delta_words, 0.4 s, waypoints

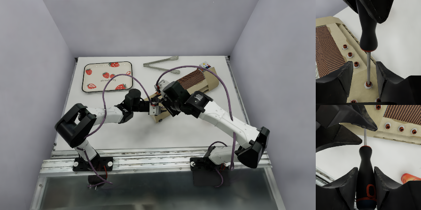R 89 739 414, -28 80 53, 70 -20 68, 26. L 60 804 457, 98 18 9, -1 50 -87, 34. Camera 958, 2 86 50, 100 -3 0

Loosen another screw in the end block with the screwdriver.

R left 24 up 30 away 7 tipnear 16 cw 42 tipleft 26 close 26 L left 10 up 19 away 8 cw 1
